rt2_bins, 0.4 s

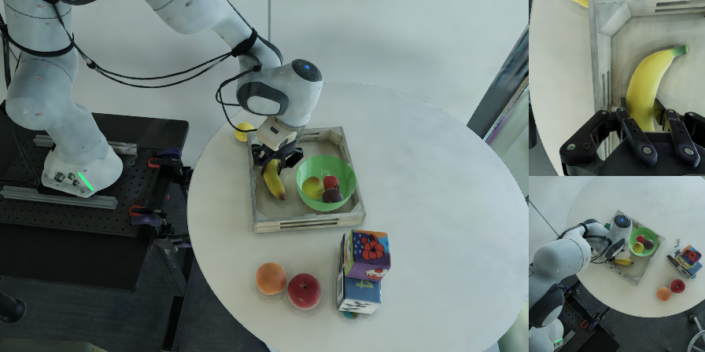R 501 24 31, -21 -4 -98, 96 19 -22, 41. Camera 558 -606 872, -7 58 -81, 99 11 0

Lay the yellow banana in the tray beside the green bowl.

0 124 147 174 129 124 138 111
